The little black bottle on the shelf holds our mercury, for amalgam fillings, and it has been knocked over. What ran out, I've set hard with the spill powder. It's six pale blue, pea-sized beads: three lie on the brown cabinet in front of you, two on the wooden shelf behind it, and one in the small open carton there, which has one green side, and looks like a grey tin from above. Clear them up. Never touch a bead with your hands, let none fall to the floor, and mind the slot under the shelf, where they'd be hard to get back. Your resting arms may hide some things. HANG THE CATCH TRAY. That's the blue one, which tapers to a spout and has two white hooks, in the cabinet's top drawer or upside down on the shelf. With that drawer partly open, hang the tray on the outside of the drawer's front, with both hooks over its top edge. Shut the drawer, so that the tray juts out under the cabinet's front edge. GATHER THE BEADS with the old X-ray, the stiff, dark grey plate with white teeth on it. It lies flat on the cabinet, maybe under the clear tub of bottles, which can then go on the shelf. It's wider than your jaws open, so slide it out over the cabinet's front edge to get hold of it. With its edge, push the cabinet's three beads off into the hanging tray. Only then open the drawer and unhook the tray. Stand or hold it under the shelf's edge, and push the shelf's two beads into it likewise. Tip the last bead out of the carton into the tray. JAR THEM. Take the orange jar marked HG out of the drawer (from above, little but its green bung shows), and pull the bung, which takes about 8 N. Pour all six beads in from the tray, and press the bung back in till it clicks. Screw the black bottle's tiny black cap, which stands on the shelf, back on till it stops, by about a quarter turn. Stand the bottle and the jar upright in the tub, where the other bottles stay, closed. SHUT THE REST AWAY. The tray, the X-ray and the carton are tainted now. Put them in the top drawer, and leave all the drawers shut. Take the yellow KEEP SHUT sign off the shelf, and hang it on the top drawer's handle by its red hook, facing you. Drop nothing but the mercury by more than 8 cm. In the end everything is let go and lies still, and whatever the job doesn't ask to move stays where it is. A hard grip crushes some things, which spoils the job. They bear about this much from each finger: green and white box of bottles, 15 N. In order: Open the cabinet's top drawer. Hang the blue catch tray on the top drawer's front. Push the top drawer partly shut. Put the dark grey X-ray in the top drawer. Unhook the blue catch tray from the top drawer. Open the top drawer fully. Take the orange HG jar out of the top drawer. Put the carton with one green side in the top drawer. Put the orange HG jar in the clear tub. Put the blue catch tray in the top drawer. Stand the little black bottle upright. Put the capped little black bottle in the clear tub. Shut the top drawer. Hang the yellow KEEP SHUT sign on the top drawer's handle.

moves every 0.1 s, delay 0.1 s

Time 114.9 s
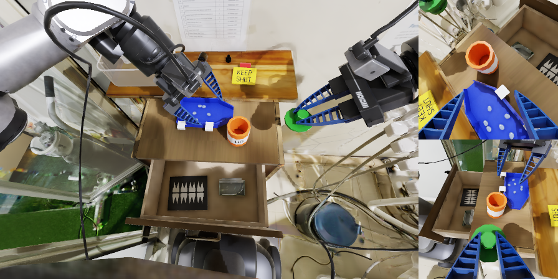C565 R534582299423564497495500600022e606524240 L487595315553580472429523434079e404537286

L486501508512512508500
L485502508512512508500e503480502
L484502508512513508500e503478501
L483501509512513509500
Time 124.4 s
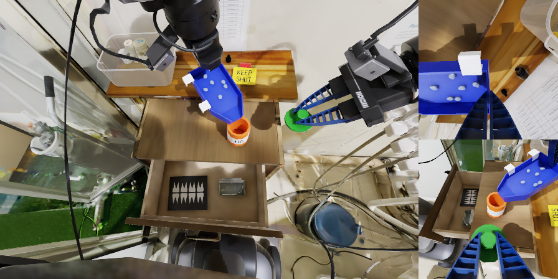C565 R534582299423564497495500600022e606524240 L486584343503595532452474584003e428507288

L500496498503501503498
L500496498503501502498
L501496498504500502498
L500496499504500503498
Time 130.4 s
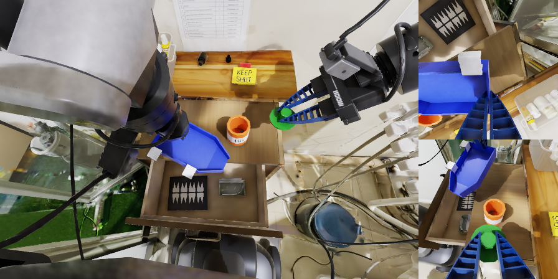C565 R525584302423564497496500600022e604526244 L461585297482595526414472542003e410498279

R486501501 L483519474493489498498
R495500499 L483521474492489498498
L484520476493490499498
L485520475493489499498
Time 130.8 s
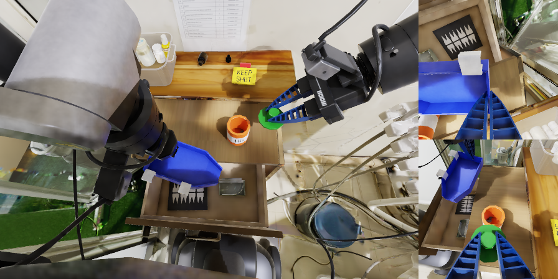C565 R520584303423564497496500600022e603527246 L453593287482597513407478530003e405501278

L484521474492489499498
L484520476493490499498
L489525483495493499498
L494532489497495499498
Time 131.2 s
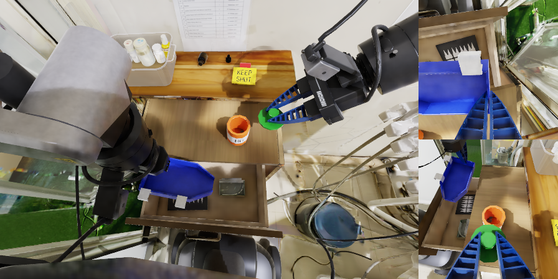C565 R520584302423564497495500600022e603527246 L447601279482598502403482518003e400505278

L495536489497496500498
L496523491497499500498
L498524494
L500531499
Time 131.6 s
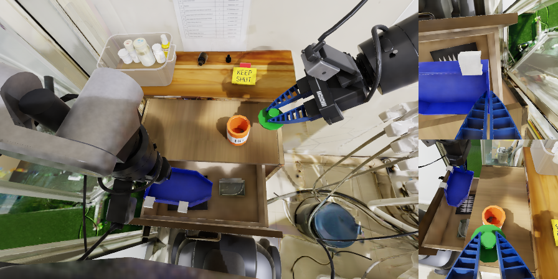C565 R520584302423564497495500600022e603527246 L446613276482598498403483515003e401512281

L499537497e499535510
L499525497e495530505
L501525496499499498498
L502529499
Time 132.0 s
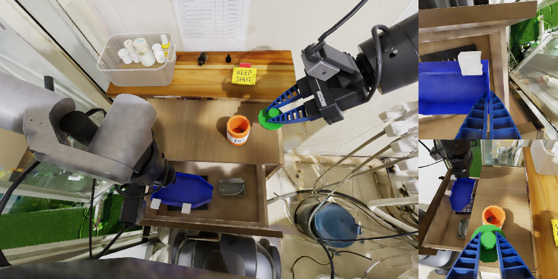C565 R520584302423564497495500600022e603527246 L445625276483598498403483515003e401522284

L500531497
L500523497498500499498e496526500
L501519498499500497498e489524494
L502516498499499495498
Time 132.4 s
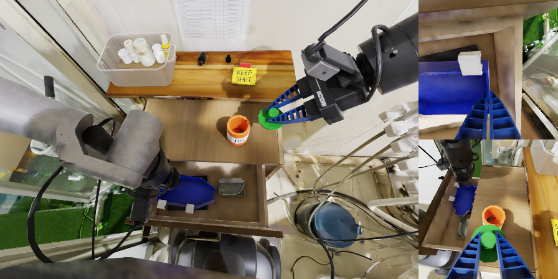C565 R520584302423564497495500600022e603527246 L446636276484599498402485515003e401531285

L502513498499499496498
L501511500500500497498
L501509499e492512494
L500505498499500499498e492511494
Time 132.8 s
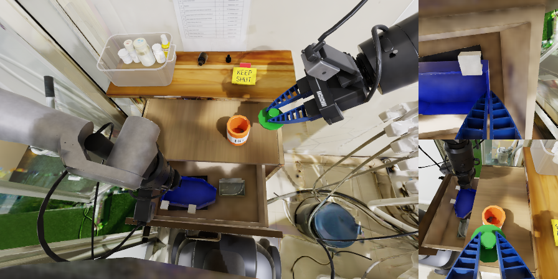C565 R520584302423564497495500600022e603527246 L446641275489599497402490515003e398535283

L502504499499499497498
L503505501500499495498
L503506500500500495498
L503506499499500496498
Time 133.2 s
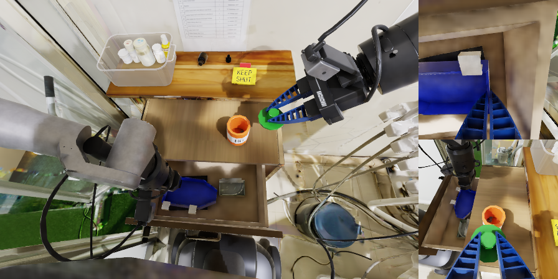C565 R520584302423564497495500600022e603527246 L447643275494600496401494515003e395538281

L502504499
Le496504497
Le497504497
hold
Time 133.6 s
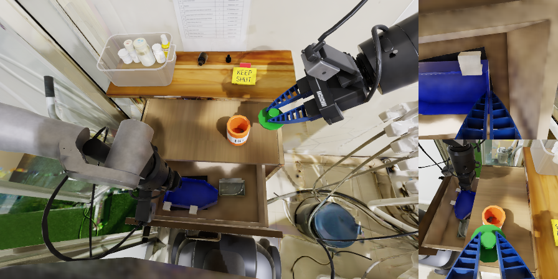C565 R520584302423564497495500600022e603527246 L448644275496600495401497515003e394540280

hold
hold
R486501502 L500499501500500500514
R471502504 L500499501500500500512
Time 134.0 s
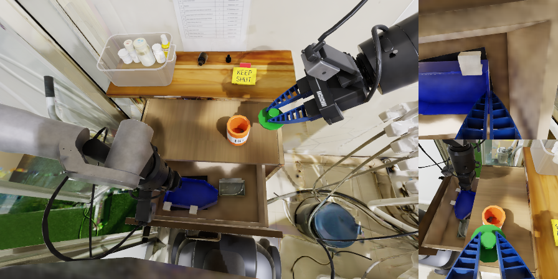C565 R520584303424564497496500600022e602527247 L448644275496600495401497515004e393540280

R462502503 L501498501500500500508
R463507503 L501498501
R465512502 L501498500
R479509500
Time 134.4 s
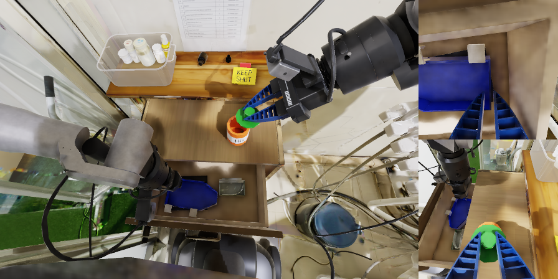C565 R506587305424564497496500600022e598529253 L448644275496600495401497515014e393539280

R493508499 L501484500
R499509500 L502469499
R500512500 L503463502
R500511500e499511500 L502463502
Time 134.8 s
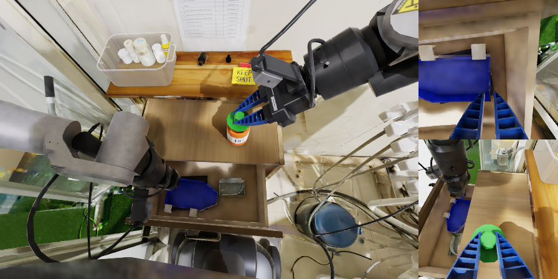C565 R502590305423564497495500600022e596531256 L448636274496600495401497514014e392535279

R501509501e500511500 L501463503502500501500
R500507500 L502464504
R500505500 L502478503
R500503500 L500483506503501502500
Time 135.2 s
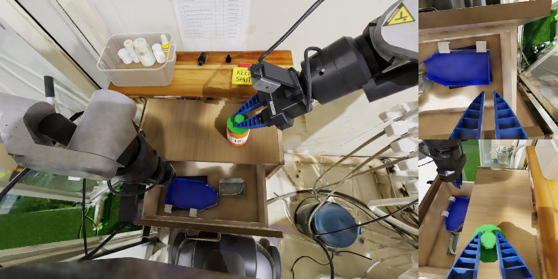C565 R503593305424564497495500600022e596534256 L448623275495600496401496514014e391526278

R500503500 L498482506503501505500
R500503501 L500481508503501504500
R500503500 L500485507502501503500
R500503500 L499488506502500503500e508483503
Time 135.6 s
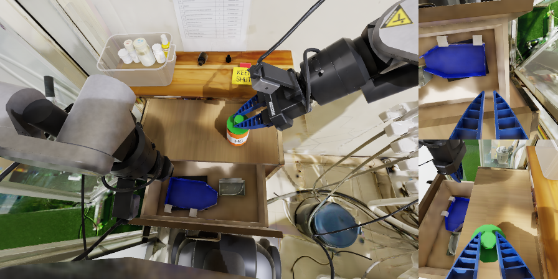C565 R502594305423564497495500600022e596534256 L447616278490599500402490515014e393522279

R501503500 L500490505502500502500e509482502
R501503500 L499492504502501502500
R501504500 L499494502
R500505500 L499497500
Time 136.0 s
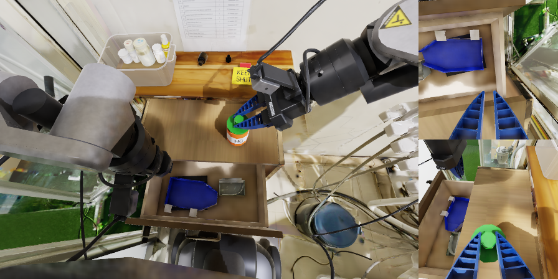C565 R503594305423564497495500600022e596535256 L447612280487599502402487515014e395517279

R500506500 Le506490501
R500503500 Le507488501
R501502500
R501501500
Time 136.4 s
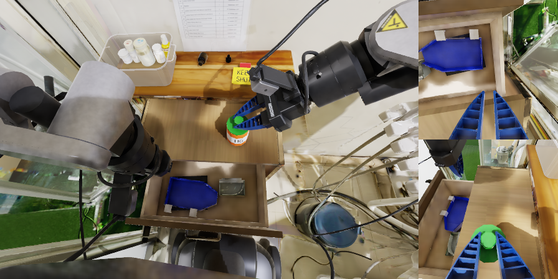C565 R502595305423564497495499600022e596535256 L447611280487599503402487515014e396514279

R501499500
hold
Le504496501
Le504496501
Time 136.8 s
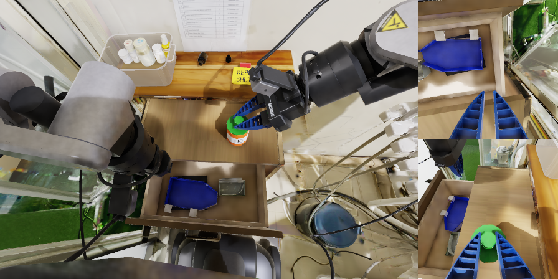C565 R502595305423564497495499600022e596535256 L447611280487599503402487515014e396514279

hold
hold
hold
R497478503
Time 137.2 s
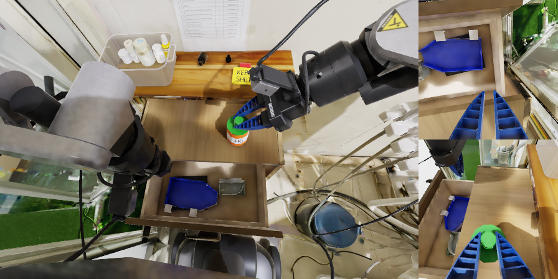C565 R503595305423564497495500600022e596534256 L447611280487599503402486515014e397513279

R493456507500501500490
R480449519502507501490
R471457526502512500490
R465464527502513500490
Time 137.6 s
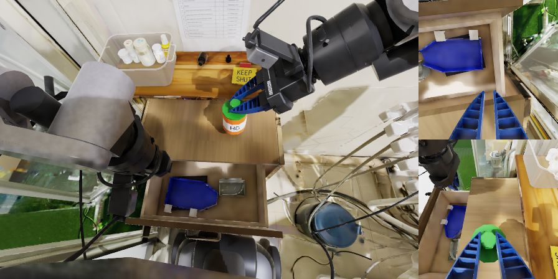C565 R499581311424565502504501600022e594528258 L447611280487599503402487515014e397513279

R463467528502514501490e481486516
R462468528502515501490e478485517
R460467527502515501490
R464473524502512500490
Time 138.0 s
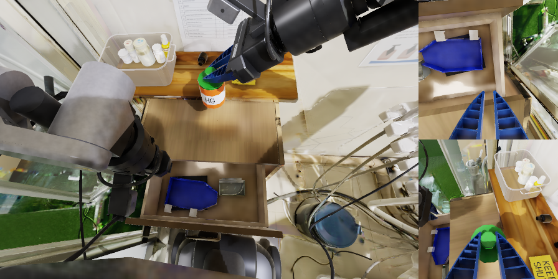C565 R487570322426565518525501597022e588523264 L447611280487599503402487515014e397513279

R469480522502510500490
R473484522501509500490
R471488522501508500490
R470492524501509500490
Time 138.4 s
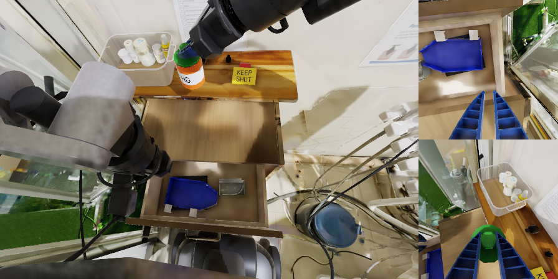C565 R474562333431565533543501590022e575515271 L447611280487599503402487515014e397513279

R470495523501508500490e467499513
R470496523501507500490e466502512
R469497523501508501490
R470497523501508501490
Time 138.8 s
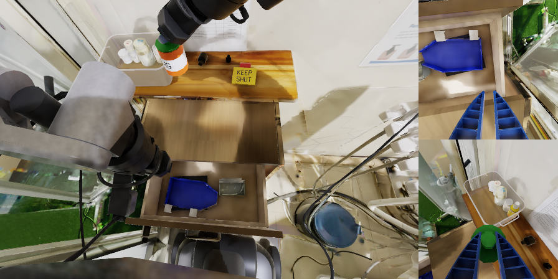C565 R463561344436565541555500584022e562514276 L447611280487599503402487515014e397513279

R470497523501508500490
R471497523501508500490
R474498520501506500490
R482498514500504500490
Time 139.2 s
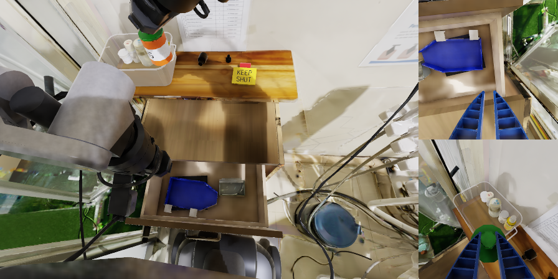C565 R454560352441565548563500577022e548513278 L447611280487599503402487515014e397513279

R485499512500504501490
R485500511501504501490
R486501509501503500490
R489501507
